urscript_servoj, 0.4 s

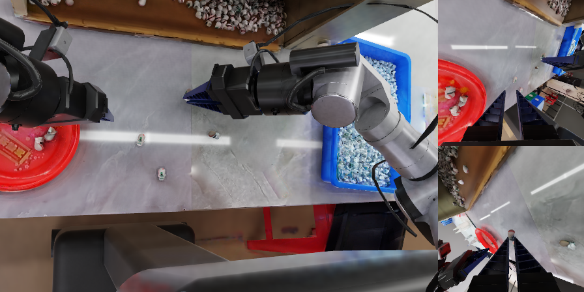R joints -37 -46 45 -109 -69 59 -13, 318 -21 67, 13 57 -81, -43 -71 -56, 12. L joints -14 62 -25 -115 89 63 60, 267 141 82, 3 -63 -78, 3 -78 63, 26. Camera 155 200 715, 10 -40 -91, -1 -92 40
servoj([-0.6412, -0.8064, 0.7790, -1.9091, -1.2026, 1.0320, -0.2202]) # right
rq_move(224) # right
servoj([-0.2389, 1.0868, -0.4338, -2.0014, 1.5592, 1.0970, 1.0472]) # left
rq_move(191) # left

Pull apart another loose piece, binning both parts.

servoj([-0.5640, -0.7819, 0.7377, -1.7257, -1.6159, 0.9352, -1.0038]) # right
rq_move(255) # right
servoj([-0.3261, 0.8525, -0.4480, -1.7925, 1.6492, 1.0976, 1.2034]) # left
rq_move(192) # left
